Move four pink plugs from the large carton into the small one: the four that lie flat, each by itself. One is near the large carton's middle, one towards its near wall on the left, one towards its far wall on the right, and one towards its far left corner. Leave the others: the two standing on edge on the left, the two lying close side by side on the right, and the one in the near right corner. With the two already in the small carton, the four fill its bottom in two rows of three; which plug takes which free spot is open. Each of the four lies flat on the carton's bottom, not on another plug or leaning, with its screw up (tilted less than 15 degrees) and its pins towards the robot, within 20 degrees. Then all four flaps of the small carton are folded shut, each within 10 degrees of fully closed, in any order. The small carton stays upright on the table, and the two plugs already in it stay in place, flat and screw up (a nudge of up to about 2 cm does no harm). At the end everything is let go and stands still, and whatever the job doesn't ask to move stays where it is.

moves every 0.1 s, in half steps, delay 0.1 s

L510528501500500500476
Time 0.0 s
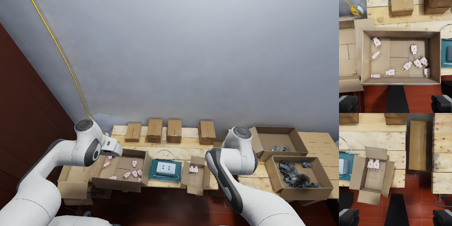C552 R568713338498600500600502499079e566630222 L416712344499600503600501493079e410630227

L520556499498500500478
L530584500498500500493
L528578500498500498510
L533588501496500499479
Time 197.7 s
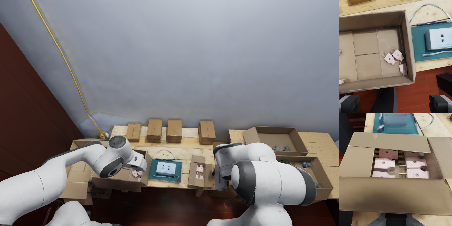C552 R566774345450586510516497599000e573630288 L445733337500600501598500479075e385629248

R447468508492502497500
R438470503492500499500
R435478499492500499500
R435486499492500497500
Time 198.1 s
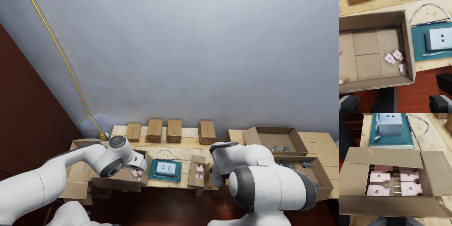C552 R561769348450586511517497599000e570628284 L445733337500600501598500480075e385629248

R437500499492502497500
R441512499492502497500
R453516499492504497500
R464524499492504497500
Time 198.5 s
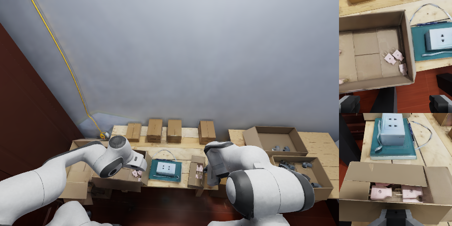C552 R554767349449586510515497599000e568628282 L445733337500600501598500480075e385629248

R468530501492506497500
R472534502493506497500
R472540502493504495500
R474544504493502495500
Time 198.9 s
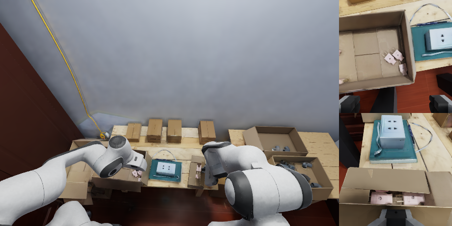C552 R551768348449586511517497599000e567628282 L445733337500600501598500480075e385629248

R476546503493500497500
R479546507493500497500
R481542509
R484536513
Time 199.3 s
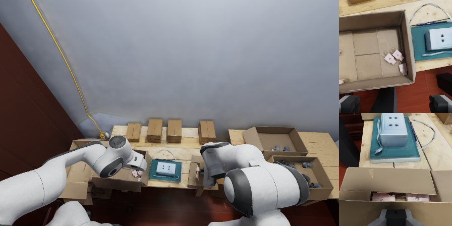C552 R550770347450586510517498598000e567629284 L445733337500600501598500480075e385629248

R484532513
R484528513
R483526511
R483526511
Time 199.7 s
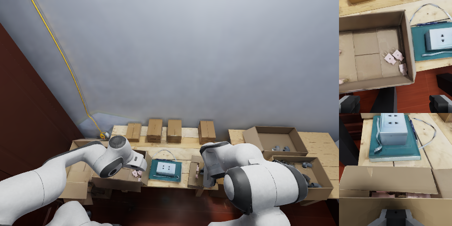C552 R549771348450586510517499598000e567629286 L445733337500600501598500480075e385629248

R485526508
R489522506
R494516501
R500508500
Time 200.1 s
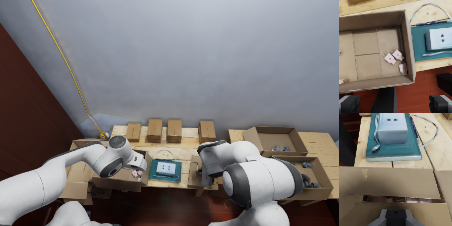C552 R548774349451587509517499599000e567631289 L445733337500600501598500480075e385629248

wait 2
R500488500
R500474500
R511468504499496506514
R519464507497490510509
R539466515497478521526
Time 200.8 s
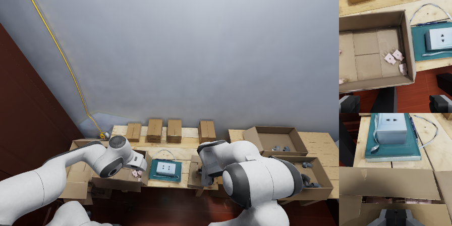C552 R547774350451587508515499599006e567631290 L445733337500600501598500480075e385629248

R561470519494470529515
R576476521495466533529
R582486522495462535517
R580496523495458535529
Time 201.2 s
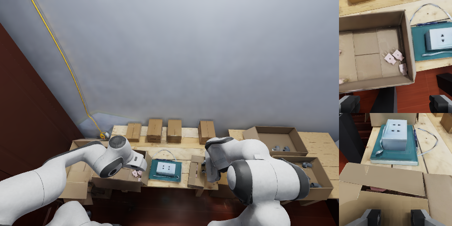C552 R553770354439580500501501600038e572632291 L445733337500600501598500480075e385629248

R576504521495456535517
R574506523495454535529
R574506521493454533517
R556528512493466523512
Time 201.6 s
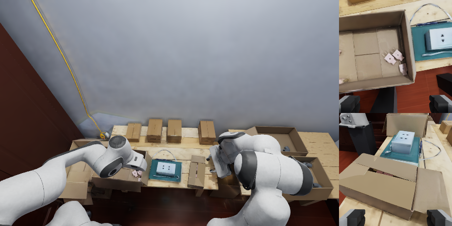C552 R563770359428568487481500598072e581638299 L445733337500600501598500480075e385629248

R537550503494478515500
R515566492495486507500
R502568484494488503500
R490548485496490501500
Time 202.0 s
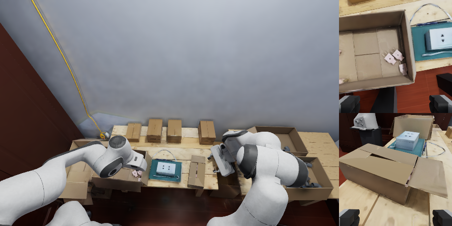C552 R567779362424562480473499596079e587646309 L445733337500600501598500480075e385629248

R481526493498492498500
R469504498498494498500
R466488501
R468476501
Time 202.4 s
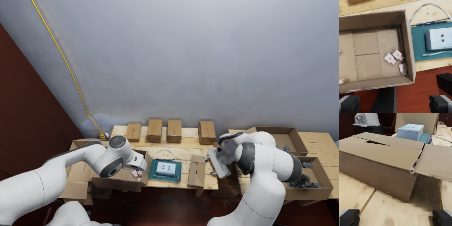C552 R563786361424561477470499596079e588652313 L445733337500600501598500480075e385629248

R474470500
R487454496
R497440494
R505424491
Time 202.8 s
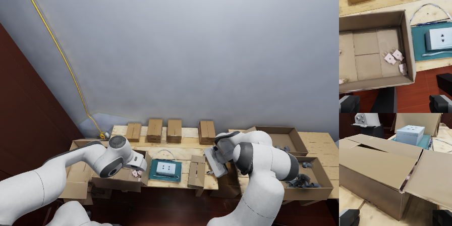C552 R559786362424561476468498595079e586651314 L445733337500600501598500480075e385629248

R506412485495502497500
R504404471495502497500
R502402457493502497500
R499410439493502497500
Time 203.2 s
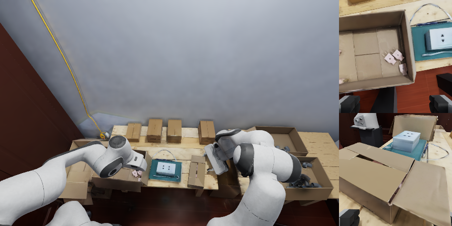C552 R559779365424561477469497595079e585648311 L445733337500600501598500480075e385629248

R495416428493502497500
R494432420493502497500
R492444416492502499500
R492464420492502499500
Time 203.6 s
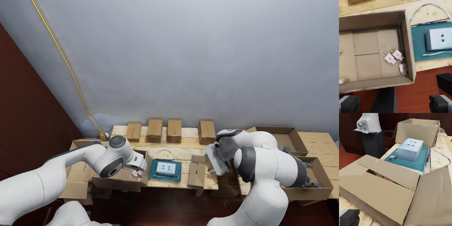C552 R557772360425562477468497595079e583642305 L445733337500600501598500480075e385629248

R495478426494502499500
R499482439
R501490449
R504492457
